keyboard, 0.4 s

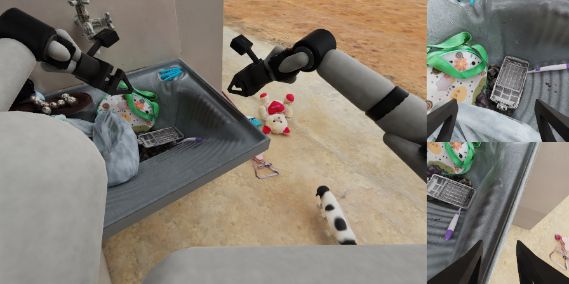R 59 337 549, -60 65 47, 62 0 79, 33. L -266 314 526, 37 77 51, 82 -1 -57, 77. Base. Camera 420, -1 72 69, 100 1 0

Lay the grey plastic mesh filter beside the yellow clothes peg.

L> d9 f43 s3 k7 e8 j7 z10
